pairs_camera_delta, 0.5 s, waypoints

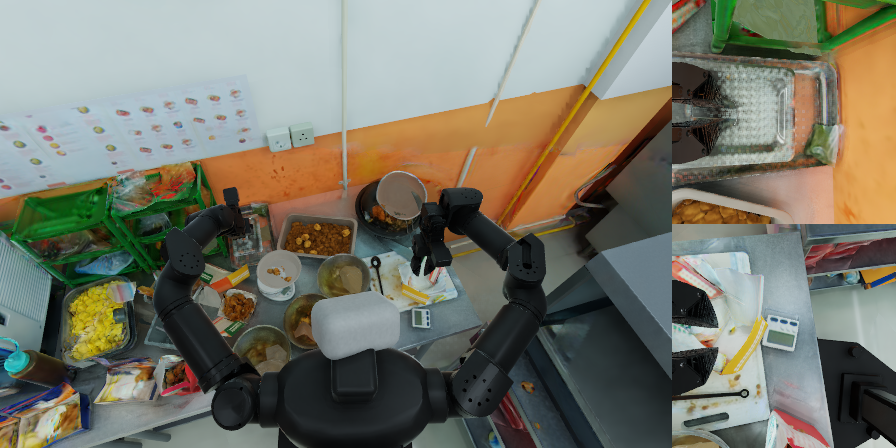R 286 164 1184, 3 73 68, -99 10 -7, 19. L -346 38 1361, -8 17 98, 98 -19 11, 10. Camera 1268, -1 -56 -83

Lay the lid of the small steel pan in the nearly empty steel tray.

R: position x=+0 y=+0 z=+0 rotation rx=+0.2 ry=+0.0 rz=-0.1 grip=+1 | L: position x=-4 y=+25 z=+91 rotation rx=-0.2 ry=-1.2 rz=-0.7 grip=+13
